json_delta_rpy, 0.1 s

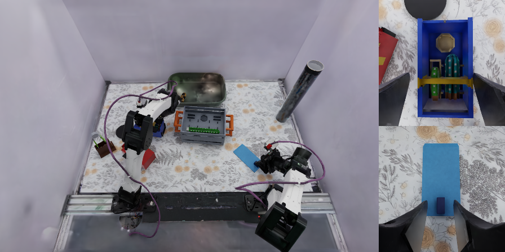R 183 -286 69, 65 53 -54, 63 -78 0, 40. L 394 256 81, 12 76 -64, 98 -19 -4, 93. Camera -196 38 975, 54 1 -84, 0 -100 -1

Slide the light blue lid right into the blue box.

{"right": {"grip": 0.43}, "left": {"position": {"x": -0.1, "y": -0.3, "z": -4.0}, "rotation": {"roll": -0.1, "pitch": -0.1, "yaw": -0.3}, "grip": 1.00}}
